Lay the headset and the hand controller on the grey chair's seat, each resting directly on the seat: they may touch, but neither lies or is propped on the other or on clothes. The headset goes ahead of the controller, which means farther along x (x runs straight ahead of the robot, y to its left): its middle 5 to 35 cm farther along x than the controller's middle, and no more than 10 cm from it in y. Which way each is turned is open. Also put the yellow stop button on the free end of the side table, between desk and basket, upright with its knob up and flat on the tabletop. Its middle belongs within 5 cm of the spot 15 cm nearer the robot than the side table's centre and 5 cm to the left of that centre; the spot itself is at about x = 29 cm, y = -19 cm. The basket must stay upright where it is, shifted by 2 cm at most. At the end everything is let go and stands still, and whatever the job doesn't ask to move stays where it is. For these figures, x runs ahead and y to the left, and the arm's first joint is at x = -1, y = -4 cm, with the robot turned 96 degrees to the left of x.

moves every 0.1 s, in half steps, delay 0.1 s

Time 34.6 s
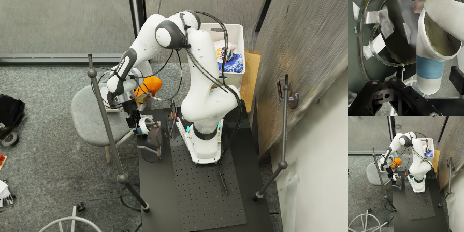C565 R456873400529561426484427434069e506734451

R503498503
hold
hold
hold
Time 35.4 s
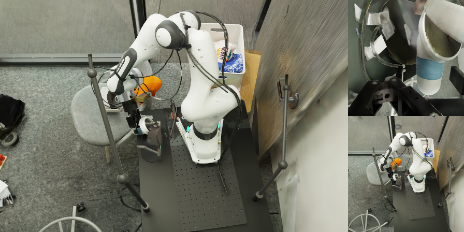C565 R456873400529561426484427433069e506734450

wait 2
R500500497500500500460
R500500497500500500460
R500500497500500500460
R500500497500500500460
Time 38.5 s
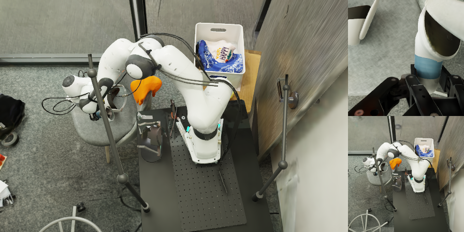C565 R390903435513599500541494409035e471761432

R463716540526486518490
R474704531520488514490
R478690527517490514490
R478660524515492514490
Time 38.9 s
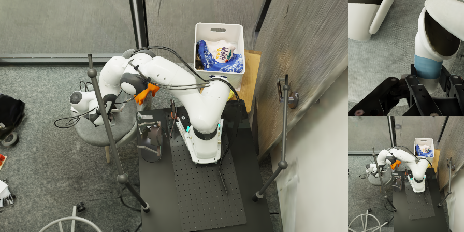C565 R388930440507599512548507412035e465780428

R479638521513494512490
R480608517511496509490
R483588514508496509490
R485570510506498508490
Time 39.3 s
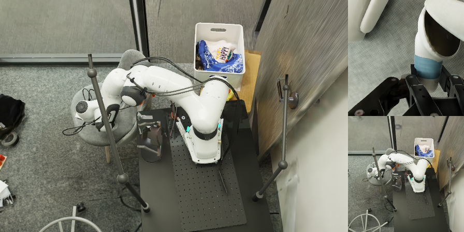C565 R387944441504599516550512414035e463794425

R489562509504498507490
R494556508502498506490
R497552508
R500546506
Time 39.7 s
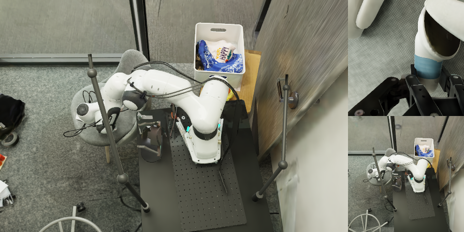C565 R385948442503598517550514414035e464800424

R501540504e504540486
R503534503e502532487
R503532503
R503530500
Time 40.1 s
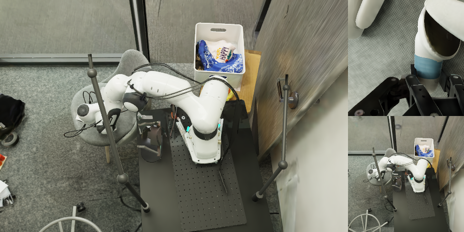C565 R385949442502598518550515415035e464802423

R504530499
R504528499
R504522499
R500512500
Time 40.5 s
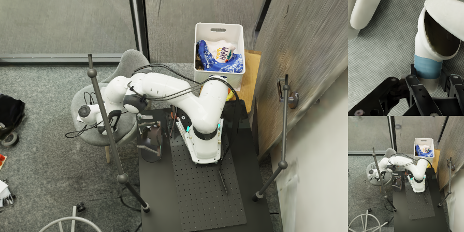C565 R385953442501598518550515415035e464804422

hold
hold
hold
R502500499500500500531
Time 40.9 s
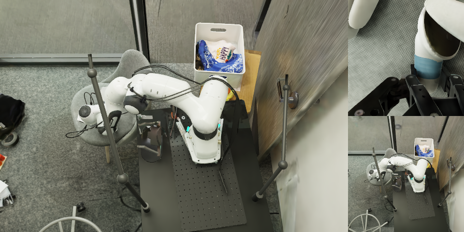C565 R385953442501598518550515415035e464805422

R502498499500500500532
R502498499500500500532
R503498500500502500524
R503496500500502500514
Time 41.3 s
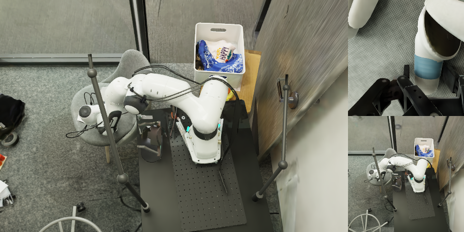C565 R385953442501598518550515415062e464805422

R503496500
R503480497
R503466497
R504424499
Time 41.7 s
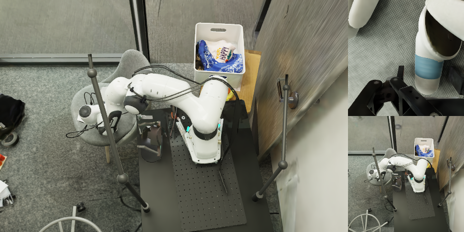C565 R384953443500598518550516415067e464803422

R509386498
R516354497
R524336498500502494500
R534346494500502494500
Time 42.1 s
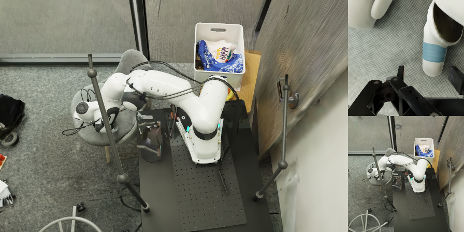C565 R380939443497598518551517415067e463793423

R544366494499504493500
R552400493499504490500
R552428493499504490500
R549454492498504491500
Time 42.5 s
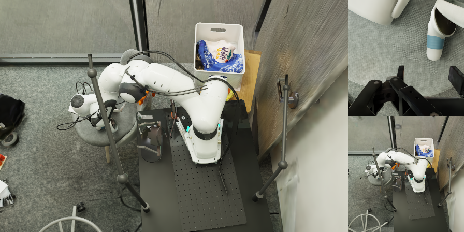C565 R380924444497598519551518416067e463779423

R545470491498504491500
R539478490499504493500
R533480490499504493500
R529480491500504494500
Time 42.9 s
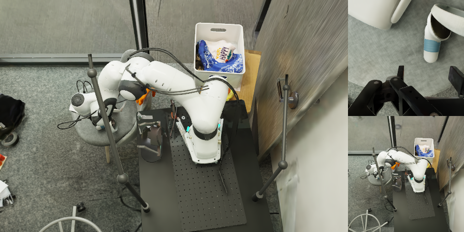C565 R382923443498598518551517416067e463775423

R528478492500504494500
R523480493
R522484495
R514492498
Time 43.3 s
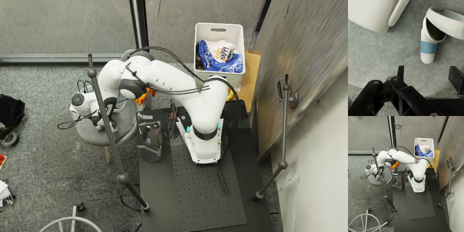C565 R384920442500598518549516415067e464772423

R508500501
R504504502
R500506503
R496506501
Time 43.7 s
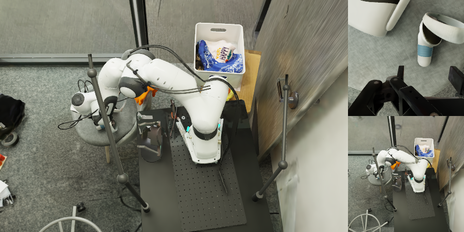C565 R386919442501598518550515415067e464770424

R493504501
R493504501
R493504501
R493504501
R494504502
R494504502
R494504502
R494504502
R496506501
R497506500
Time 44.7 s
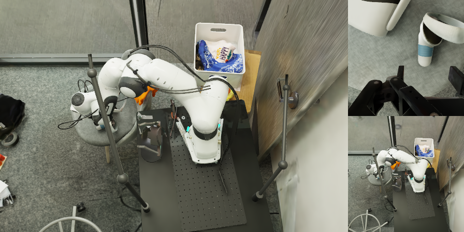C565 R385919442501598518550516415067e464771424

R499506498
R500504500
hold
hold
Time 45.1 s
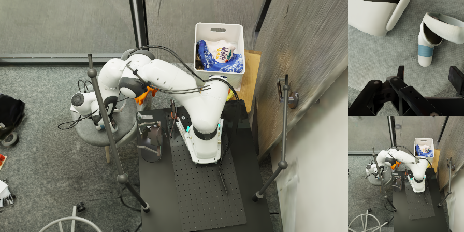C565 R385920442501598518550515415067e464771424

hold
hold
hold
hold
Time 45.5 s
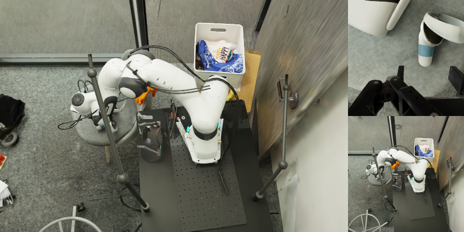C565 R385920442501598518550515415067e464771424

hold
hold
hold
hold
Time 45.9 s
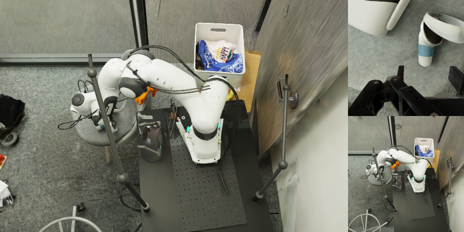C565 R385920442501598518550515415067e464771424

hold
hold
hold
hold
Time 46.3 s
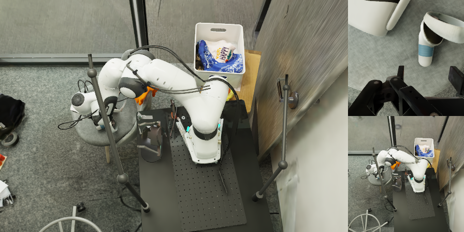C565 R385920442501598518550515415067e464771424

done
